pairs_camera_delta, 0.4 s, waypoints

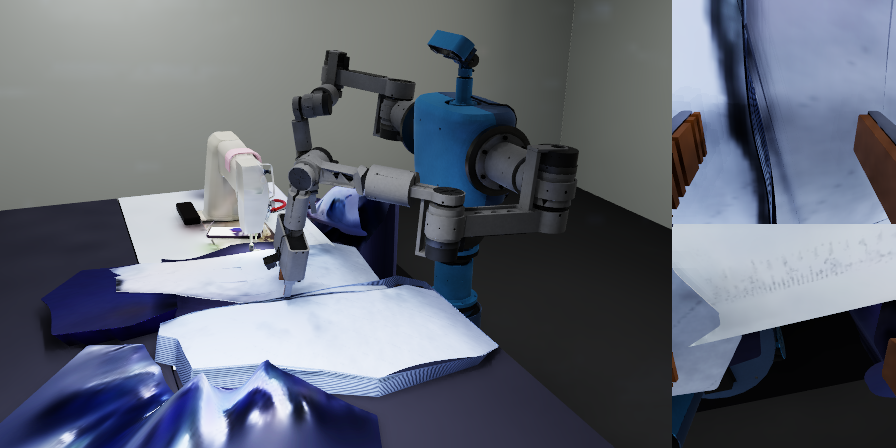R -68 -56 2247, 13 91 38, -11 -37 92, 68. L -117 136 1775, -16 80 58, -25 -60 76, 51. Camera 822, 0 -94 -34

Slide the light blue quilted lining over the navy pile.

R: position x=+0 y=+0 z=+0 grip=-1 | L: position x=-12 y=-115 z=-39 rotation rx=-5.6 ry=+0.5 rz=+11.8 grip=+1
